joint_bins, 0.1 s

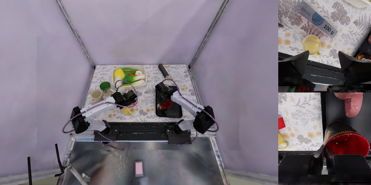R joints 36 78 59 -54 8 41, 214 -150 128, 33 7 -94, -10 -99 -11, 6. L joints -55 75 62 -60 -30 -78, 200 117 159, 57 7 -82, 40 -89 21, 86. Camera -181 11 972, 51 1 -86, 1 -100 -1

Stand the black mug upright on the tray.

128 128 128 128 128 128 0 128 133 130 124 127 126 255
